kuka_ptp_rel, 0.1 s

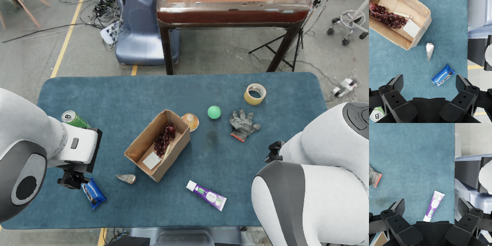R joints -1 -39 1 -154 1 112 44, 319 -248 298, -6 0 -100, -100 -1 6, 85. L joints -1 -41 1 -154 0 114 46, 329 246 308, 0 -2 -100, -100 2 0, 85. Camera 225 -29 847, 40 4 -91, 6 -100 -2

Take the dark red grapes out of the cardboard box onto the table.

L: PTP_REL {A1 0.39, A2 1.51, A3 -1.55, A4 0.35, A5 -0.59, A6 1.15, A7 -4.25}
